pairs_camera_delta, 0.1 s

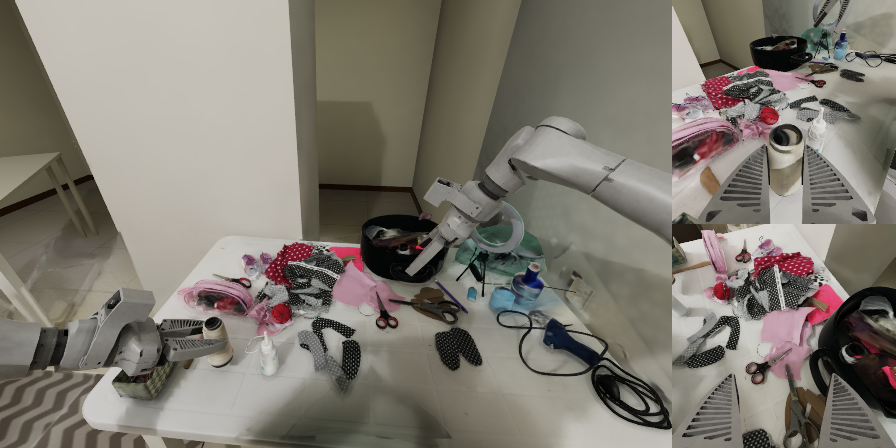R 213 87 709, -42 65 63, 48 -43 76, 119. L -259 239 580, 62 24 74, 64 39 -66, 46. Base. Camera 616, 1 -87 -50

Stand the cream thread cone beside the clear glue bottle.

R: position x=+0 y=+0 z=+0 rotation rx=+0.0 ry=+0.0 rz=+0.0 | L: position x=+1 y=+11 z=+5 rotation rx=-0.1 ry=+0.2 rz=-0.1 grip=-13 | base forward=+0 left=+0 turn_left=+0.0
